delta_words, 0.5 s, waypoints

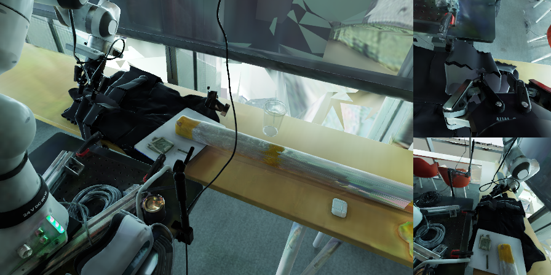R -458 635 944, -33 82 -47, -91 -14 38, 58. Camera 745, 0 67 74, 100 0 0

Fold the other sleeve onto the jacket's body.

R right 22 up 42 away 3 tipaway 5 cw 2 tipright 4 close 1
